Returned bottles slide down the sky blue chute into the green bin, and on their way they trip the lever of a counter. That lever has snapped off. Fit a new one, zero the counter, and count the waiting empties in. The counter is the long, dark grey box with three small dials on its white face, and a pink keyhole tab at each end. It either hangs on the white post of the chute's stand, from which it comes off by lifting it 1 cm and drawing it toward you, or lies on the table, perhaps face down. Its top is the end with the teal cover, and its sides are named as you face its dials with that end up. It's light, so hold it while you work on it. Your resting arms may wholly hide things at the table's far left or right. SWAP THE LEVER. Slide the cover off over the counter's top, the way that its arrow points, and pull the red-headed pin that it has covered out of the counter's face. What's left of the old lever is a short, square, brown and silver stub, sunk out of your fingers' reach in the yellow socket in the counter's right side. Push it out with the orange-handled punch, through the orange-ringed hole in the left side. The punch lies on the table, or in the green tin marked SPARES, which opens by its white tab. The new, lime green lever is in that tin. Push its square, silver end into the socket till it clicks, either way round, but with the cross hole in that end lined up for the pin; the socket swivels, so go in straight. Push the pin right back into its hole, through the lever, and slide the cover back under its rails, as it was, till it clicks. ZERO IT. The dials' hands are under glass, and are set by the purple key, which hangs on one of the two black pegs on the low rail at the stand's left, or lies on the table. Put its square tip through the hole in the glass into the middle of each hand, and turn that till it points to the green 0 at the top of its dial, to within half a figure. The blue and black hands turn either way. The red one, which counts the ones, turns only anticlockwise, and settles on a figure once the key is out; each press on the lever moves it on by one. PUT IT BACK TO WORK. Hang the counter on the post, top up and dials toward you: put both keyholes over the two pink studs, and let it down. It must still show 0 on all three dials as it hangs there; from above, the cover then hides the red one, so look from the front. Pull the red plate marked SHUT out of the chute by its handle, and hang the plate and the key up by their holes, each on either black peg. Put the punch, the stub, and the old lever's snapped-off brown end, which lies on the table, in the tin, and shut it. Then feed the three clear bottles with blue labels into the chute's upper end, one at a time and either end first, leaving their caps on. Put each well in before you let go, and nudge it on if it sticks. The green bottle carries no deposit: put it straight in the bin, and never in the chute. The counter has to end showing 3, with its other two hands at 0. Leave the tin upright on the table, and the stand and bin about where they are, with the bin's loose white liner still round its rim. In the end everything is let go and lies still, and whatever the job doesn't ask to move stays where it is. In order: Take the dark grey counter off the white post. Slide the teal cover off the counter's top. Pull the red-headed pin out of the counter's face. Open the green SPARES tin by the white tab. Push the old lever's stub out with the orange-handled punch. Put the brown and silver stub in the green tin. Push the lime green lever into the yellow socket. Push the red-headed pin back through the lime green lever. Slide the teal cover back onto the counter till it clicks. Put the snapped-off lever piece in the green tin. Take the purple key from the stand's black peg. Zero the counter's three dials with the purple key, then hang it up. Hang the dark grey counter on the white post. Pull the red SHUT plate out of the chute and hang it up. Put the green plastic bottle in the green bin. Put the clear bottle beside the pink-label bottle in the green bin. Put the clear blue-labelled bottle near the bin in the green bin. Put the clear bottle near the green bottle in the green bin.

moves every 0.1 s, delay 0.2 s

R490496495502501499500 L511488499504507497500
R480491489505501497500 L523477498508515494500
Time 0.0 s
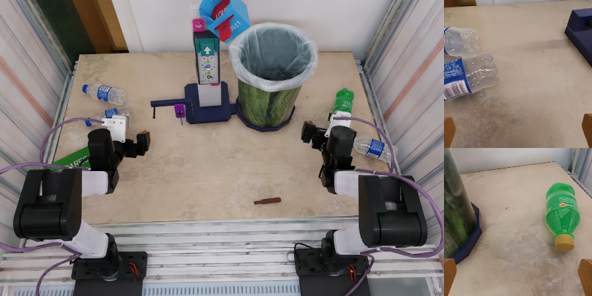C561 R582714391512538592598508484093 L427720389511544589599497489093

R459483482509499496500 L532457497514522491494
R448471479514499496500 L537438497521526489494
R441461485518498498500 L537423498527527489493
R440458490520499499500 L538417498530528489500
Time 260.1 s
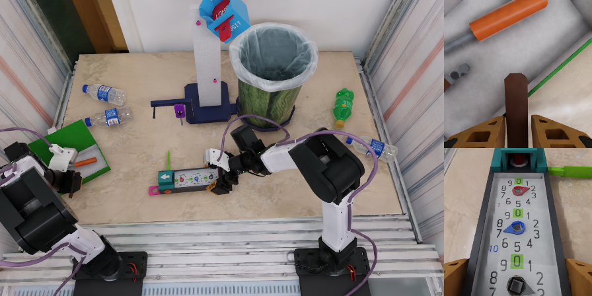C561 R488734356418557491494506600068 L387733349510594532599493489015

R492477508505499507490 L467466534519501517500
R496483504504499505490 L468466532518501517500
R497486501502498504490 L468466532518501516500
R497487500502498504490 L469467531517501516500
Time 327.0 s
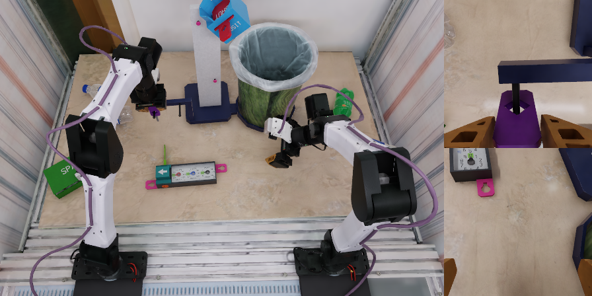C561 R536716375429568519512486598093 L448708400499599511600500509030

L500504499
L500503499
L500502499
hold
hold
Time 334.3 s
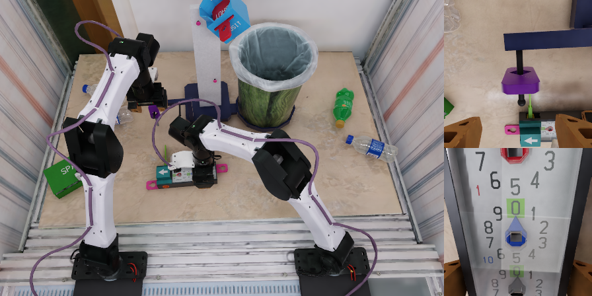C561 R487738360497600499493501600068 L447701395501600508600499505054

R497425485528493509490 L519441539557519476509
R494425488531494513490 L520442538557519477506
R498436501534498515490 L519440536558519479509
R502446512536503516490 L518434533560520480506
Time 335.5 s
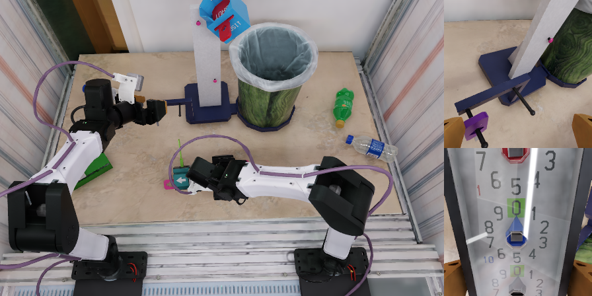C561 R503724355497580560494440580068 L453689395556544570583469453078

R489445549532523540490 L503421485558514491500
R488443548531523541490 L502426482555513492500
R487442546531522542490 L502437481548512493500
R487442544530522543490 L502448481542511494500
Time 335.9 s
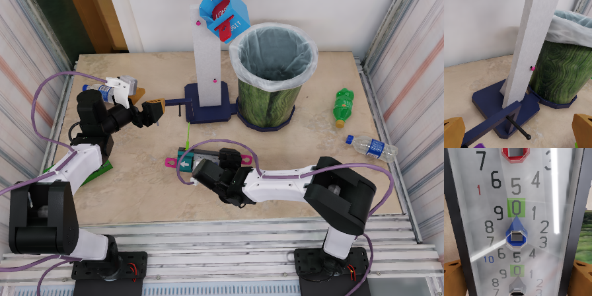C561 R504723363494566575518427565068 L453681395565517574576478438078

R487443542529521544490 L502460482533510495500
R489445540527520544490 L502464484527508497500
R490444537526518544490 L502465485524505499500
R490441534526517545490 L501467486522504500500
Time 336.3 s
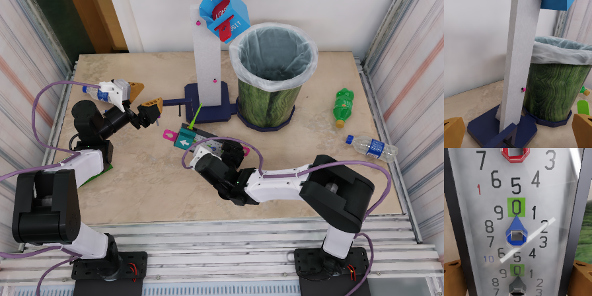C561 R502718372491549587546425547068 L453677394571498570569485430078

R488437531525516547490 L500472487520502500500
R488435528525514548490 L500474488518502501500
R489433525524512549490 L499476489517501501500
R489430523524511550490 L499476490517501501500
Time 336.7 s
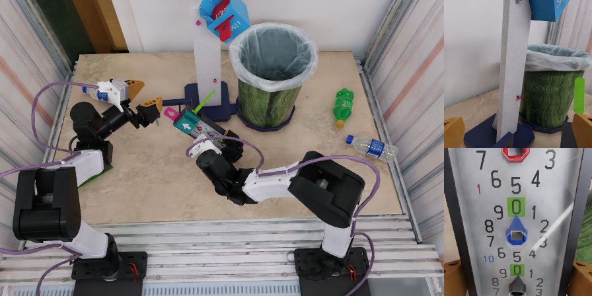C561 R499713378490535593569435531068 L454675393573493568567487427078

R489428521524510551490 L500476491517501501500
R489426520524508551490 L500476492516500501500
R488426518523507550490 L500477493515500501500
R488423518523506550490 L500480495513500501500
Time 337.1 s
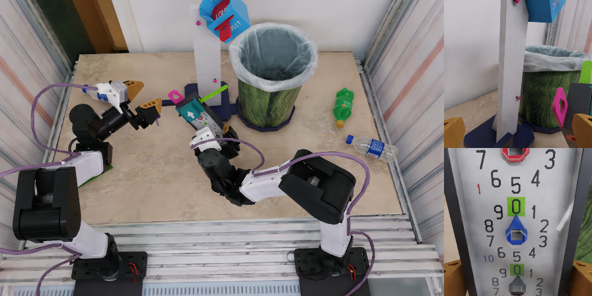C561 R496707381488520597587455520068 L454674391574491567566490426078

R490428516520505545490 L500482496511500501500
R492436513517504539490 L500485497509500500500
R497445510514504530490 L500489498507500500500
R500451508512504524490 L500492499504500500500
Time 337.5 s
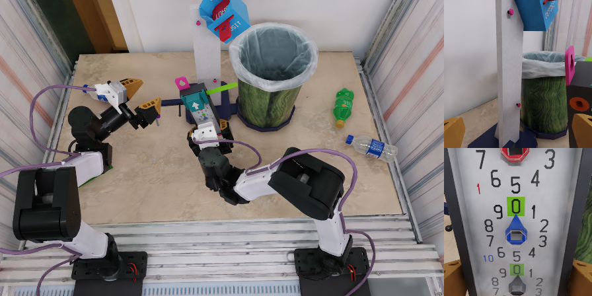C561 R491700385487507599597479514068 L454671390574487566566495425078

R501454507511503521490 L500497500
R501456507511503519490
R500456507511502518490
R500457507511502518490
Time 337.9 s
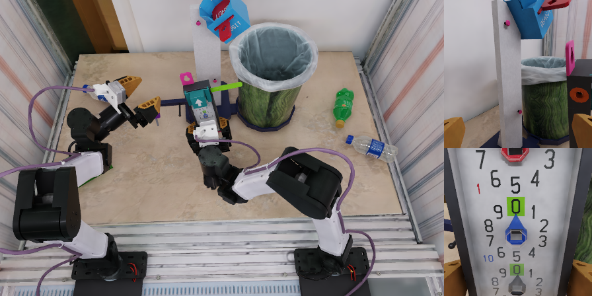C561 R491698385488504599598487512068 L454669390574484565566500425078

R501460506510502516490
R502469503508502513490
R503479501505501509490
R501486499503500506490
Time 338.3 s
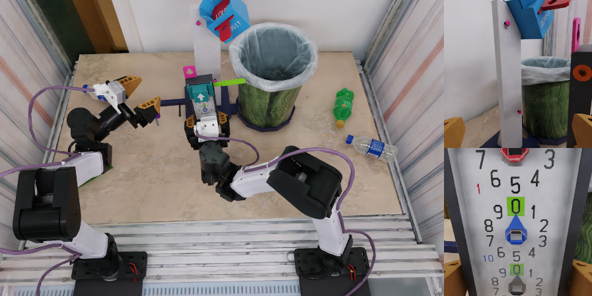C561 R490692387490497599599495510068 L454669390574484565566499425078

R500491499502499504490
R500493499
R499494499
R499496500
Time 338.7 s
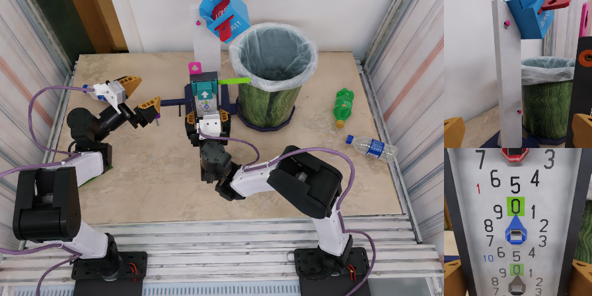C561 R491689387491494599600501509068 L454669390574484565566499425078

R499496500
R499497500
R500497499
R500497499
R500497499
R500497500
hold
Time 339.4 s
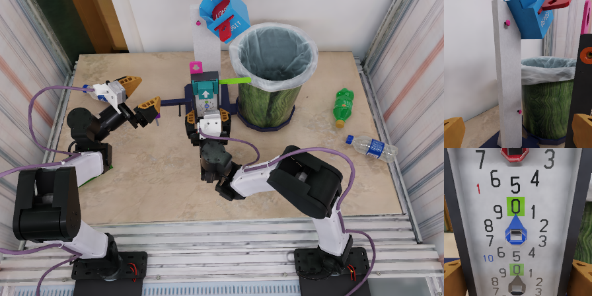C561 R491688387491493599600502509068 L454669390574484565566499425078

hold
R499502500
R499503500
R499503500
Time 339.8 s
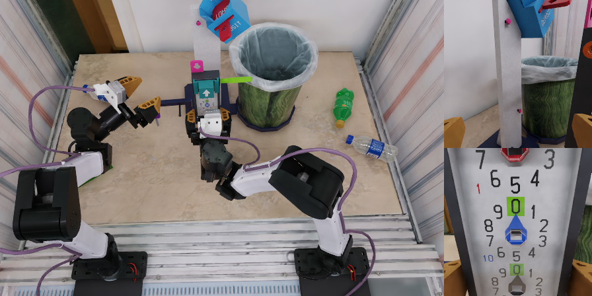C561 R491687387492493599600503509068 L454669390574484565566499425078

R498504511
R497505522499499498490
R496506532
R493513537497498498490
R490523536496497496490
R486534535494496494490
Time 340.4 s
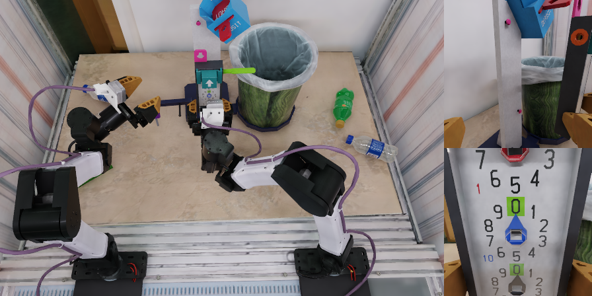C561 R493682394494490599600506507068 L454669390574484565566499425078

R486537532493496492490
R486534530494496493490
R488529527495496494490
R489526525496496495490
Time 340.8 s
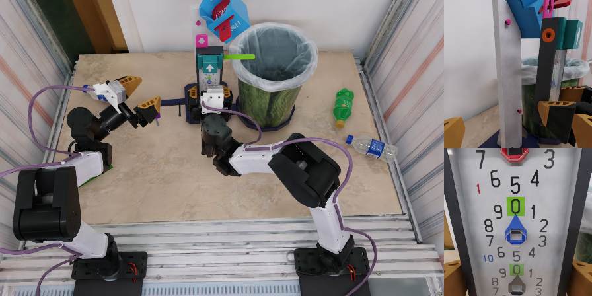C561 R492683405494492599600506507068 L454669390574484565566499425078

R490526524496497496490
R490526524496497496490
R492525521496498496490
R495523519496498495490
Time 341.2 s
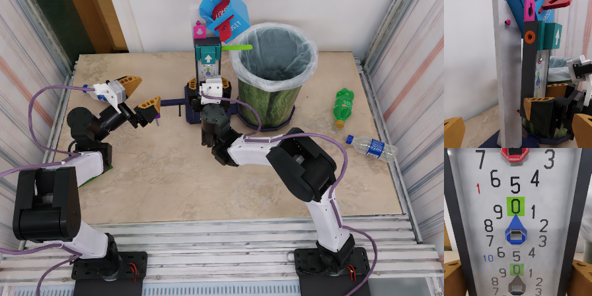C561 R491683412492492599600505508068 L454669390574484565566499425078

R498520516496498495490
R499517513496499496490
R500514513497499496490
R501512513497499497490
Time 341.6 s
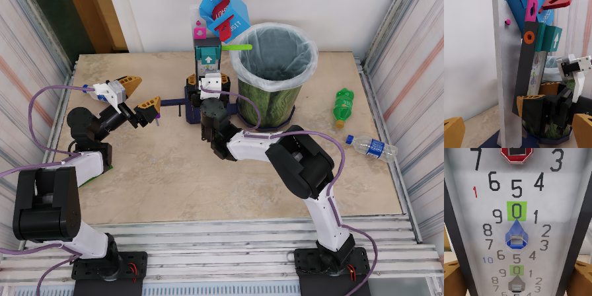C561 R491683416491494599599504509068 L454669390574484565566499425078

R501512512498499497490
R501512511498499497490
R501512510498499497490
R501512509498500497490
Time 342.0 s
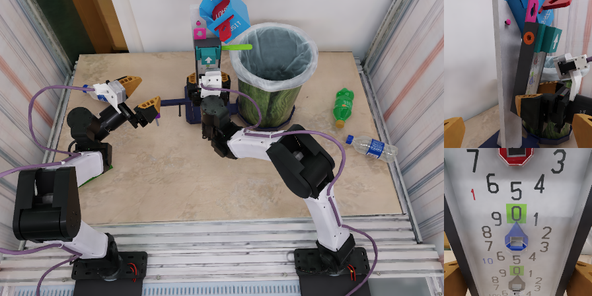C561 R491683417491495599599504510068 L454669390574484565566499425078

R501512508498500497490
R501512508498500497490
R501512507
R501512507
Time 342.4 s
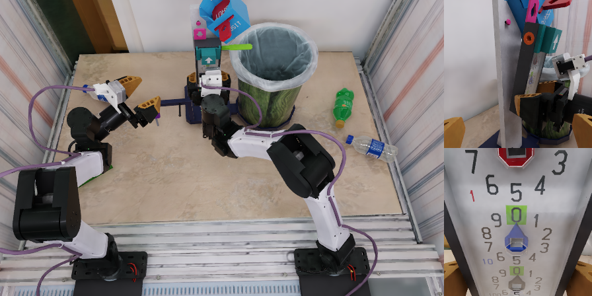C561 R491683417490495599599504510068 L454669390574484565566499425078

R501512507
R501512507
R501512507
R501512507
R501512507
R501512507
R501512507
R501511507
R499522505492500495490
R498531503486500493490
R498532503486500493490
R496534500483499492490
R495534497481498492490
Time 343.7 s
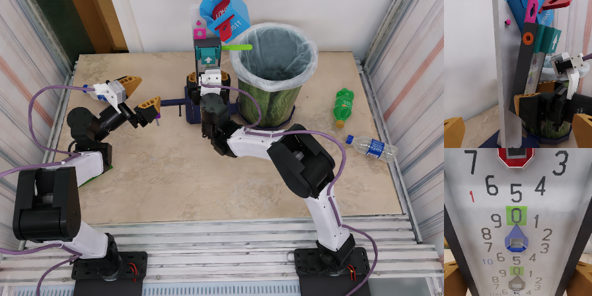C561 R491683417491497600600504509068 L454669390574484565566499425078

R496523496484499495490
R494506493490500500490
R494492494496500502490
R497484496499500504490
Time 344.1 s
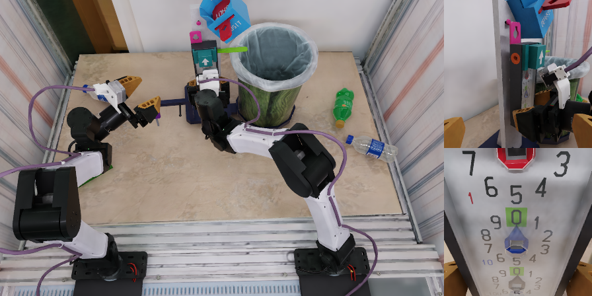C561 R490693418491515598599497510068 L454669390574484565566499425078

R499480497501501504490
R502477498502501504490
R504473500503501504490
R506470501504501504490
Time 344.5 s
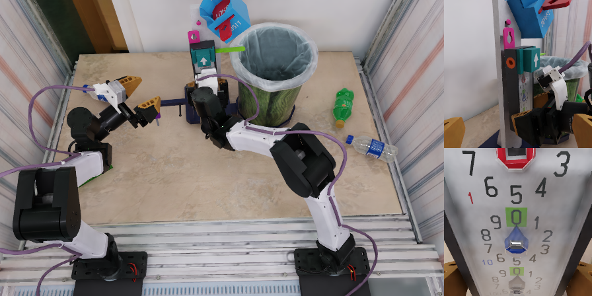C561 R489694419490521597599497511068 L454669390574484565566499425078

R504470499505502504490
R501470497505501505490
R499472495505501505490
R499474494505501504490
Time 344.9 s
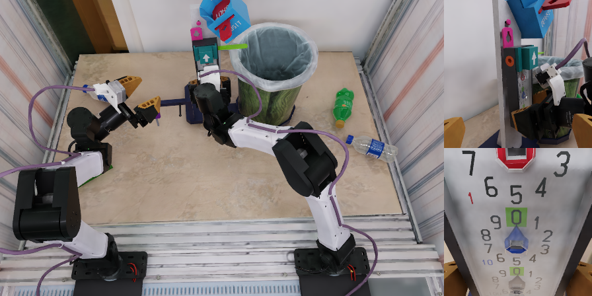C561 R491693420490522597599497511068 L454669390574484565566499425078

R499474495505501504490
R499474495505501504490
R499476495505501504490
R500483497504502503490
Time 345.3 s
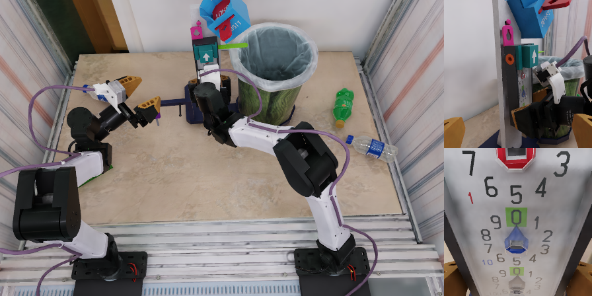C561 R491692420490521597599497511068 L454669390574484565566499425078

R500492498503502502490
hold
R499502499
R499502500
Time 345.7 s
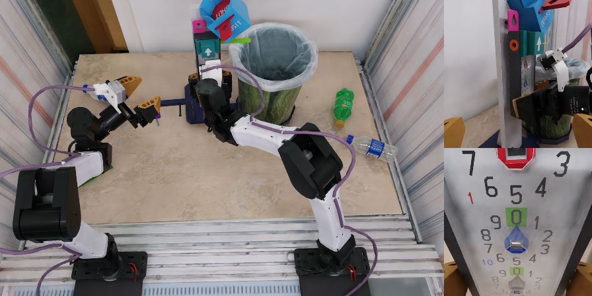C561 R492686420490518598599500510068 L454669390574484565566499425078

R500504500
R500505501
R500505501
R500505501
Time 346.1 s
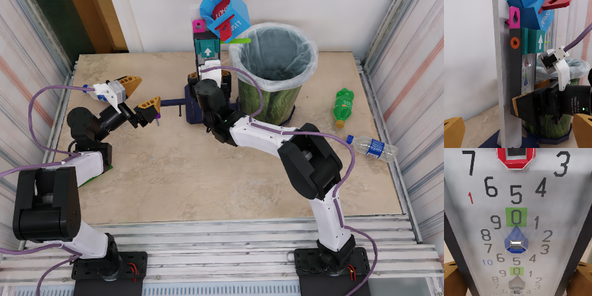C561 R492685419491517598600500510068 L454669390574484565566499425078

R500505501
R500505501
R500505501
R500505502
R500504504
R500504506
R500503508
R500503509499501500490
R499503509
R499504508
R500505506
R501505506
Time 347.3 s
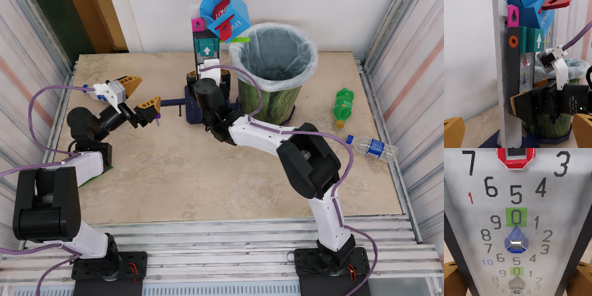C561 R491685420490516598600501510068 L454669390574484565566499425078

R501505505
R501506505
R502506504
R502506504
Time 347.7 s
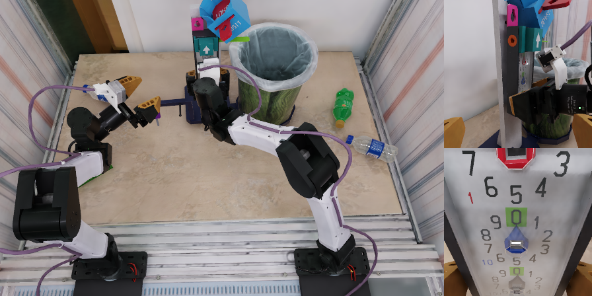C561 R490684421490516598600502509068 L454669390574484565566499425078

R502506504
R502506503
R502506503
R502506503
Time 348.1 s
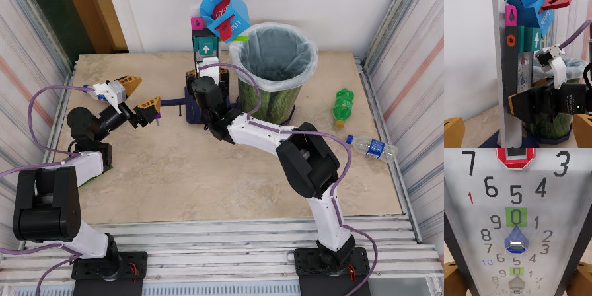C561 R490684421491516598600501509068 L454669390574484565566499425078

R502506503
R502505502
R502503502
hold
hold
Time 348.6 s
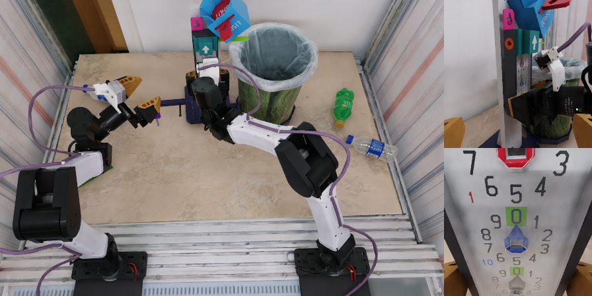C561 R490686421491517598600501509068 L454669390574484565566499425078

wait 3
R502500501
R503500501
R504500501
R505501501500500500490
R505501501
R505501501
R505500500
R505500500
R505501501
R505500500
R505501500
R505501500
R505501501
R505501500
R505500500
R505501500
R505500501
R504501497
R503502494
R502503491499499499490
R501504489
R500504486
R498502483498498499490
R497501483
